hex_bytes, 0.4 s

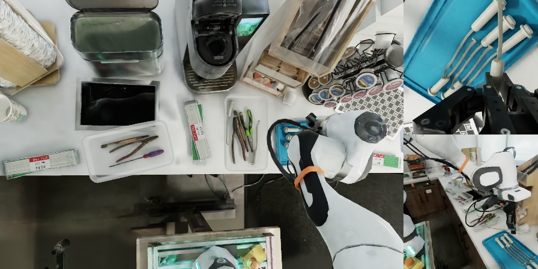R 531 784 68, 26 96 6, -64 12 76, 15. Camera 891, 16 98 6, 99 -16 0

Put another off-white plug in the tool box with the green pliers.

914A797647BF79B51CFFF
